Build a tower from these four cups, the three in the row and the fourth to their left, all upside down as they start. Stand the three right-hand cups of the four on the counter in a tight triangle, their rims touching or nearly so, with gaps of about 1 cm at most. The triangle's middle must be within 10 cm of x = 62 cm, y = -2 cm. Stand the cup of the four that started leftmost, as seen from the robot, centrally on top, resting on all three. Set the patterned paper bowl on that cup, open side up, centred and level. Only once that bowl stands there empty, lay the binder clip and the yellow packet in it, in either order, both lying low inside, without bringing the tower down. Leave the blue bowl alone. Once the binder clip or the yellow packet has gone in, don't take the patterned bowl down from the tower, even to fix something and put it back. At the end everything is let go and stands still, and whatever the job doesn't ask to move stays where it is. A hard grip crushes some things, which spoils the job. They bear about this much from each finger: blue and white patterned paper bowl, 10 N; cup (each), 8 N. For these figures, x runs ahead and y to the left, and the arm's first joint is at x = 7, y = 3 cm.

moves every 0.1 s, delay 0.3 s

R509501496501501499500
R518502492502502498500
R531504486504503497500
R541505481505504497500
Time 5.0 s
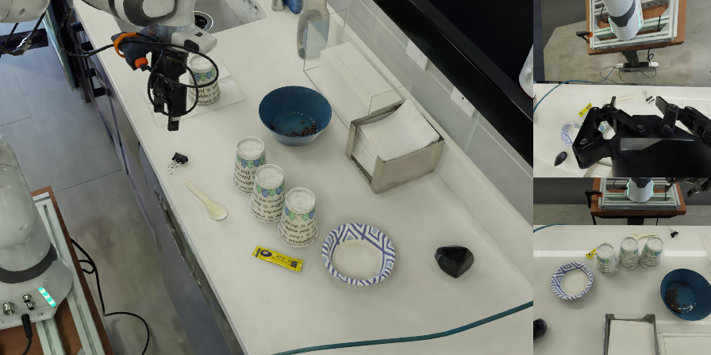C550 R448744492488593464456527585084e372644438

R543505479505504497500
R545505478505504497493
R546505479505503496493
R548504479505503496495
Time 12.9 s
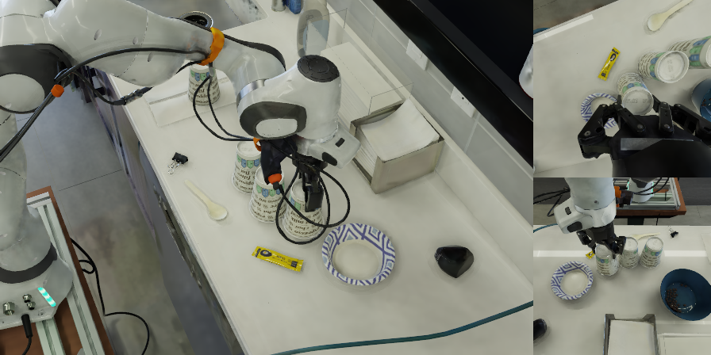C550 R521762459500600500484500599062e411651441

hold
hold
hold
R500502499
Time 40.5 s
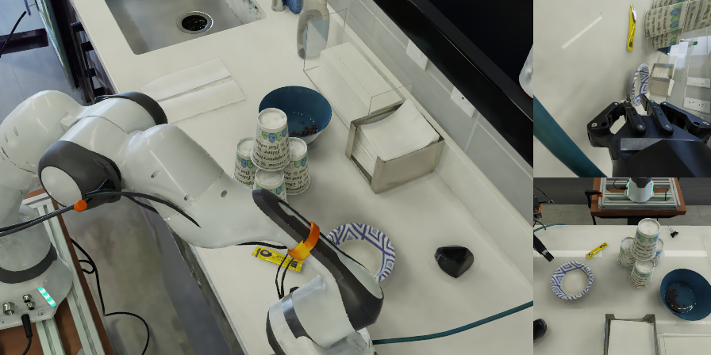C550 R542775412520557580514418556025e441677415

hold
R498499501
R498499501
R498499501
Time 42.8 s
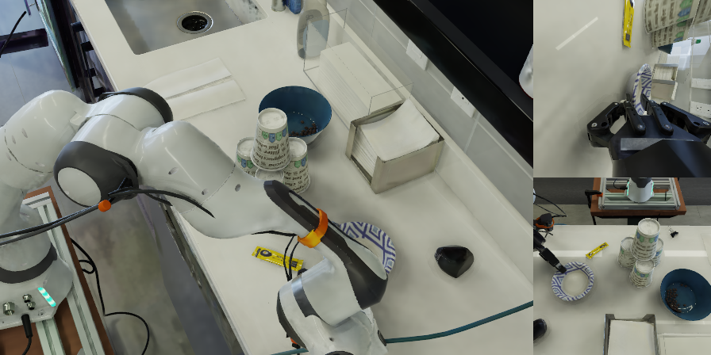C550 R546783427518556581515417554025e444679419

R502513495498500499488
R502512495498500499488
R502511496498500498490
R503509496498500498500
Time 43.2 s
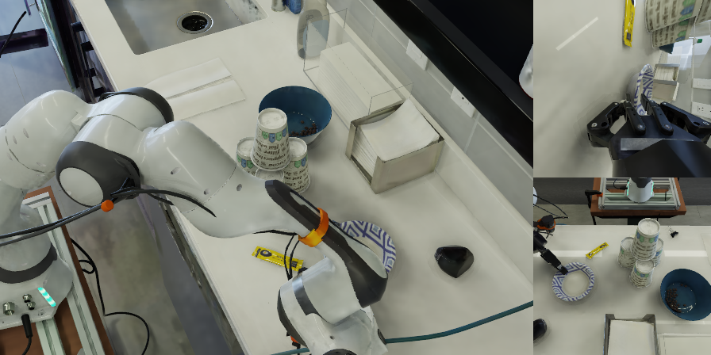C550 R546784428518556581515417554023e444679419

R503508496498500498500
R503507496
R502506497
R502503498
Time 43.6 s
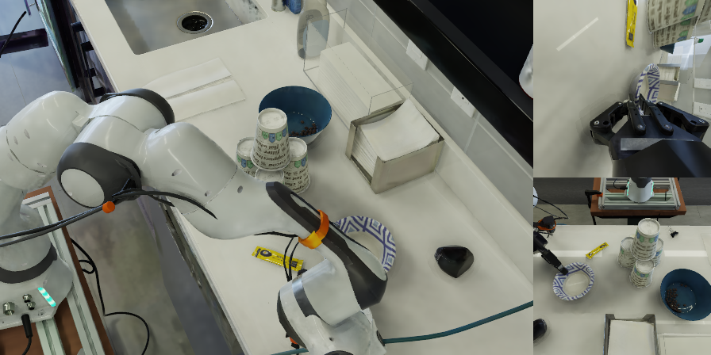C550 R545785427519556581515417554013e444680419

R502501499
hold
hold
hold
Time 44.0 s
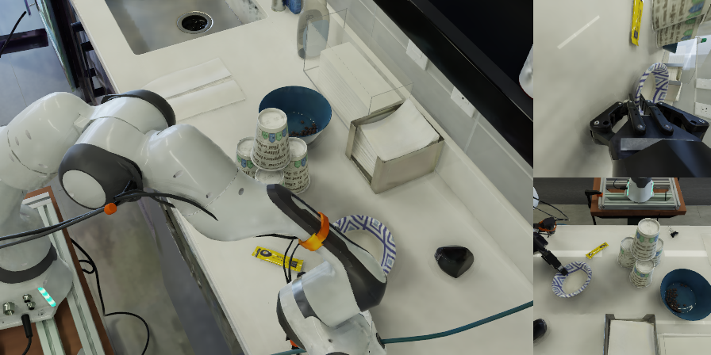C550 R546786427519557580514418555013e445680419

R501497501
R500494501
R500488502
R499483502
R498471503
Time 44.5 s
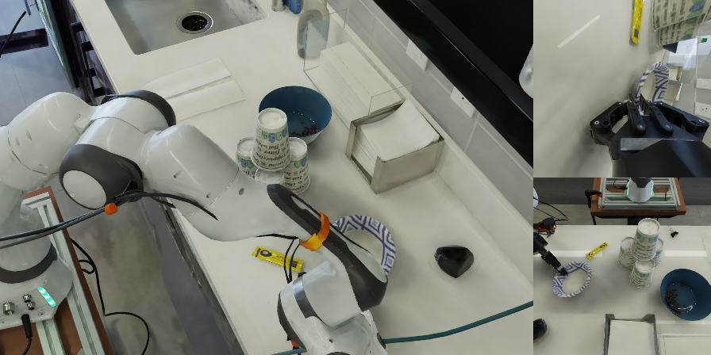C550 R546786427520557580514418555013e445680419

R496459504
R494456504
R492457504
R488470504500499504500
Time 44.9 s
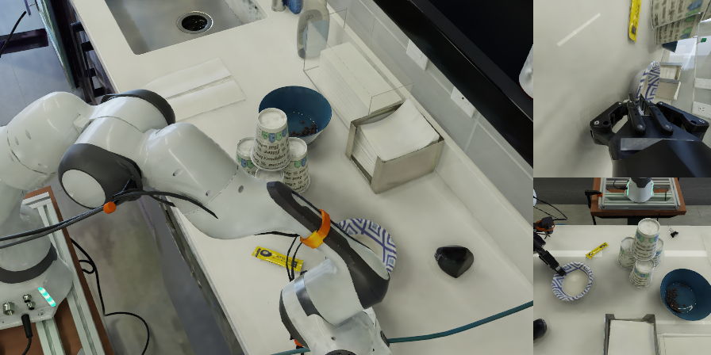C550 R548782426521557580512418556013e444679419

R486482504500499504500
R485491504500499505500
R484495505500499505500
R484495505500499505500
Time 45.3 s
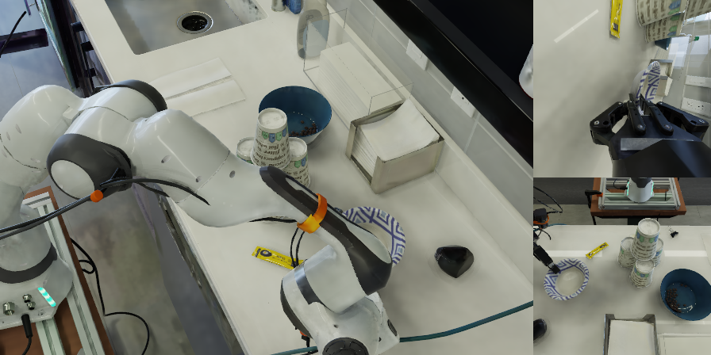C550 R550773426523557579511418556013e442676420

R484495504500499505500
R486494504500499504500
R490494502
R494495501
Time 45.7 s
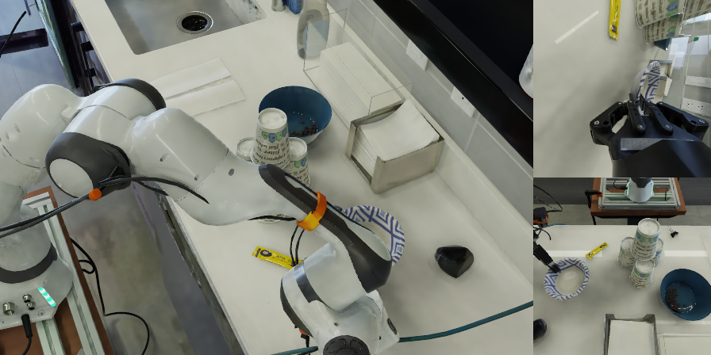C550 R549773427521557579512418556013e441675420

R497498501
hold
hold
R502502500
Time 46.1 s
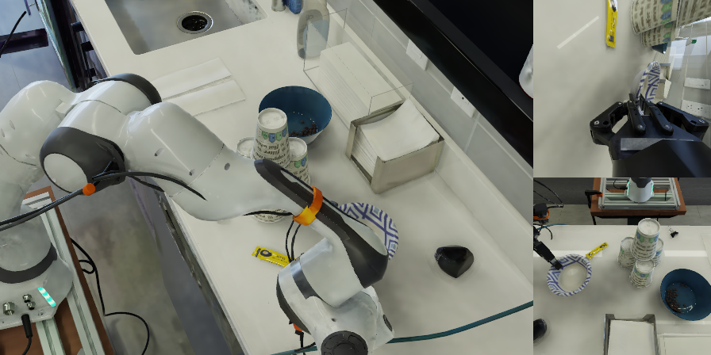C550 R546771427519557580514418556013e440673420

R502501499
R502501499
R503501499
R502501499
R503501499
R502501499
R498494504499499499500
R494487510499497499500
R486470519497494499500
R478455526497491499500
R472441531497489499500
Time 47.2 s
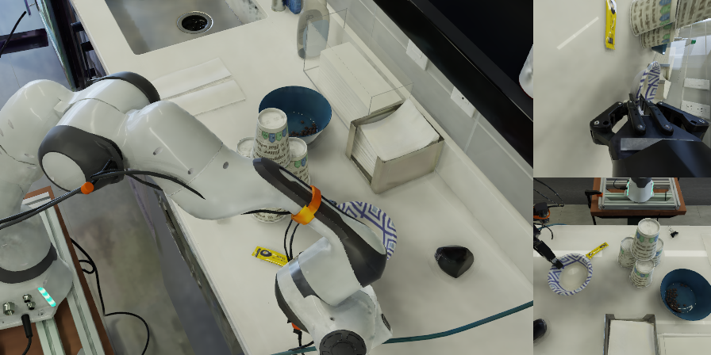C550 R546771428519558580514418556013e438672421

R468433532497489499500
R467431532497489500500
R466433531497489500500
R465436533497488500500
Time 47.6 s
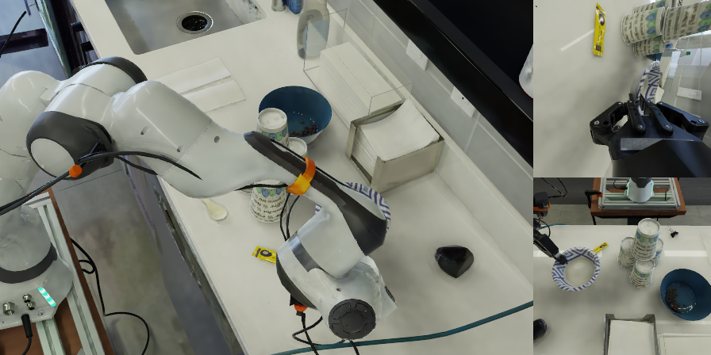C550 R541757436511560579506420560013e433666424

R464439534498488500500
R462444538498488500500
R460448541499488500500
R461460542499489500500
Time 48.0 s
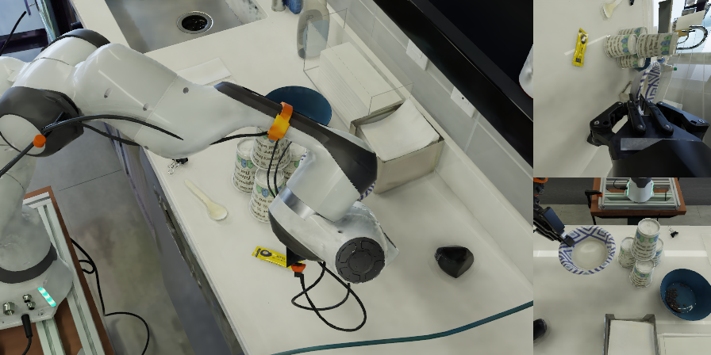C550 R533736445501563577497423563013e423658428

R462471541499490500500
R463480539499491500500
R463490539500492500500
R464497537500493501500
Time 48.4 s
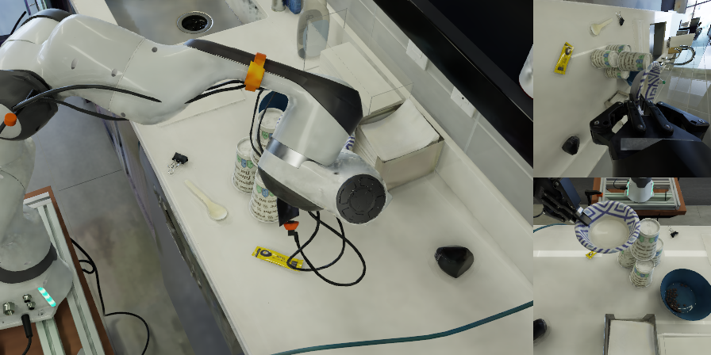C550 R524722457492565576488424564013e415653430

R467501533500493501500
R472502526500495500500
R478505521500496499500
R483507516500497499500
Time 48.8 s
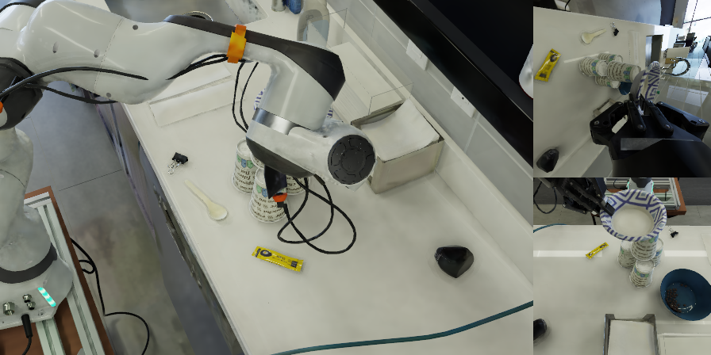C550 R515720468485565575483424563013e409650433

R487509513500497498500
R490510511500498498500
R493508509500498497500
R495509506500498497500
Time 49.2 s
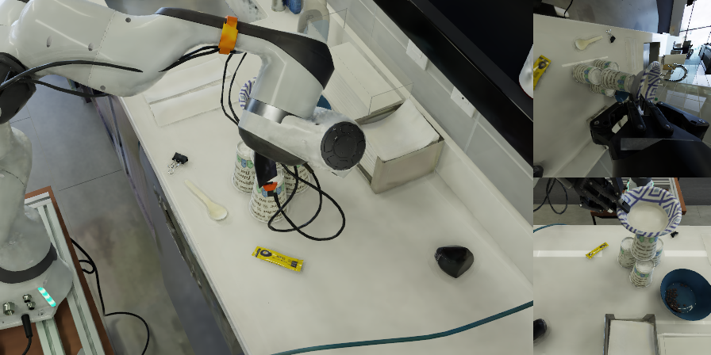C550 R509721473480564574483423562013e407649434

R497509504500499496500
R498510503500499496500
R499510503500499496500
R499508503500499497500
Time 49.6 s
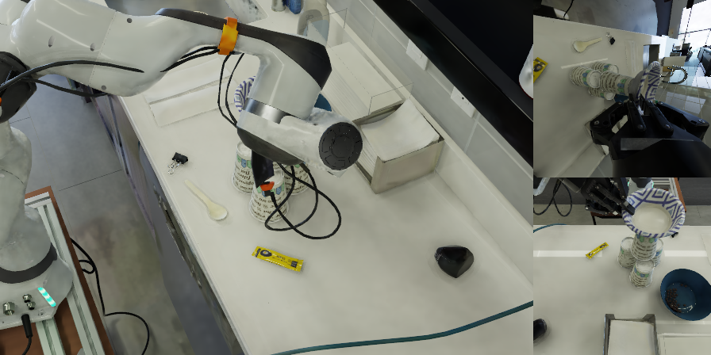C550 R508723474479564574482423561013e407649434

R499505504500500497500
R500503504500500497500
R500502504500500497500
R500502504500499497500
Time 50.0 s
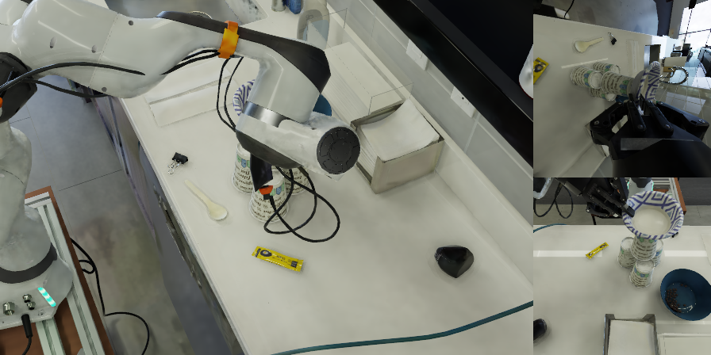C550 R507725474479564574482423561013e407649434

R500502503500499497500
R500501503500499497500
hold
hold
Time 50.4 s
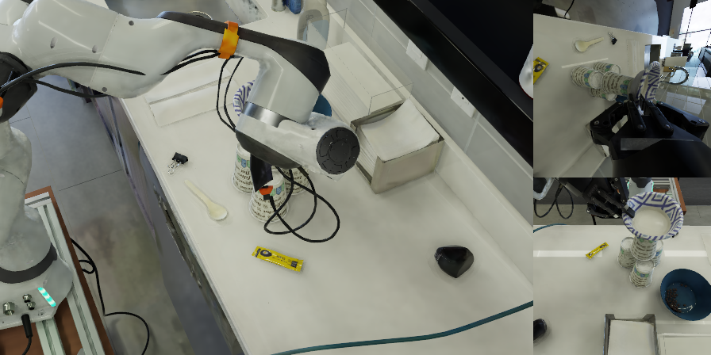C550 R507726475479564574481423561013e406649434

hold
hold
hold
hold
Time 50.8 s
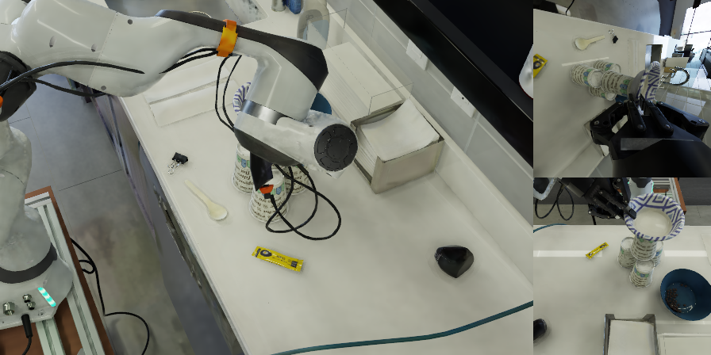C550 R507726475480565574479424561013e406649434

hold
hold
hold
R500500500500500500520
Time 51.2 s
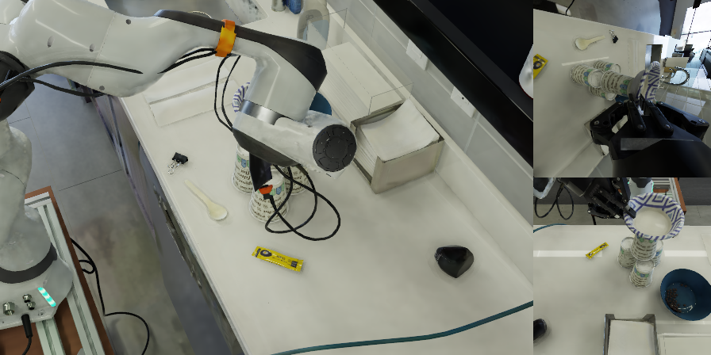C550 R507726475481565574479424561013e405648434

R500500500500500500520
R500500500500500500518
R500500500500500500509
hold
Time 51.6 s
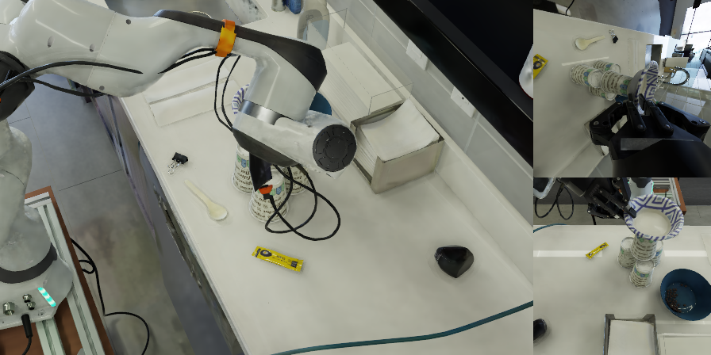C550 R507726475481565574479424561025e405648434

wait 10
R502494493
R504488486
R506480477
R508473470
R493474470497497498520
